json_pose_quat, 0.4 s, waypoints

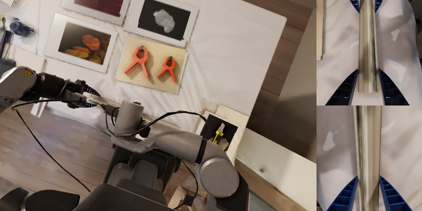R 273 148 23, 0 12 -99, 100 -1 0, 43. L 275 334 30, -1 -64 -77, -100 2 0, 43. Camera 360 63 762, -1 -1 -100, 35 -94 0
{"right": {"position": [0.273, 0.148, 0.023], "rotation": [0.043, -0.708, -0.703, -0.042], "gripper": 0.043}, "left": {"position": [0.275, 0.334, 0.030], "rotation": [0.243, 0.658, -0.672, 0.238], "gripper": 0.043}}

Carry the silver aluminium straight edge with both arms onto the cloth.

{"right": {"position": [0.272, 0.149, 0.015], "rotation": [0.041, -0.707, -0.705, -0.043], "gripper": 0.032}, "left": {"position": [0.273, 0.337, 0.020], "rotation": [0.243, 0.661, -0.669, 0.237], "gripper": 0.003}}
